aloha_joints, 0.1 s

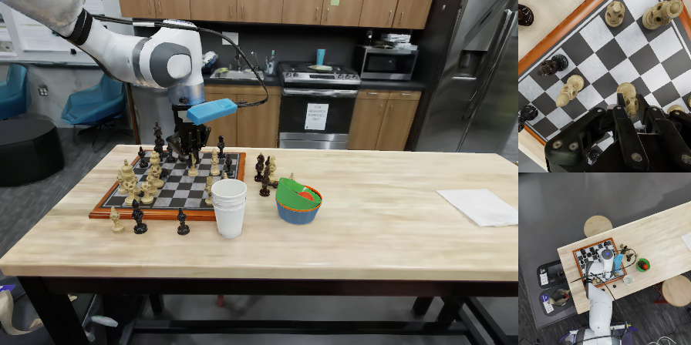R joints -12 12 -2 -112 1 126 -79, 589 -140 99, 1 0 -100, -90 43 0, 21. Camera -68 -456 467, 85 16 -49, 21 -98 3
[-0.211, 0.212, -0.026, -1.947, 0.025, 2.190, -1.380, 0.24]

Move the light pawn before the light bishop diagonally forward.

[-0.183, 0.254, -0.009, -1.897, 0.019, 2.176, -1.366, 0.00]
